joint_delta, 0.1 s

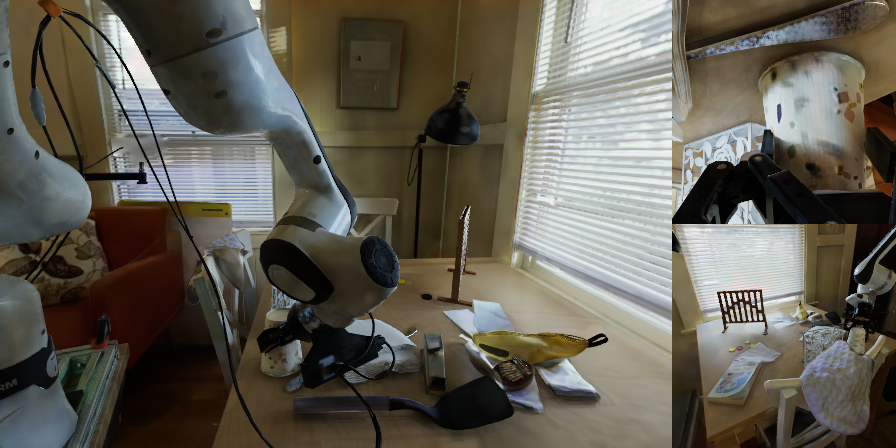R joints -62 30 47 -140 25 132 -139, 394 55 58, -19 71 -68, -97 -25 1, 69. Camera 250 -526 424, 39 89 -21, 92 -40 1

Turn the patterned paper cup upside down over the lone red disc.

R494497502498507499496501
